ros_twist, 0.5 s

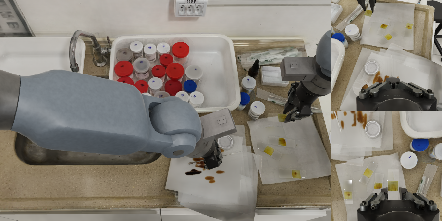R 457 -326 88, 0 1 -100, 100 -7 0, 24. L 346 -135 95, 10 -42 -90, -98 -21 0, 1. Camera 121 6 836, 43 -1 -90, -1 -100 0

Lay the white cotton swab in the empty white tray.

right_twist: {linear: {x: -0.004, y: 0.013, z: 0.000}, angular: {x: 0.01, y: 0.01, z: 0.02}}
right_gripper: {position: 0.014}
left_twist: {linear: {x: 0.022, y: 0.112, z: 0.024}, angular: {x: -0.03, y: -0.03, z: 0.15}}
left_gripper: {position: 0.000}
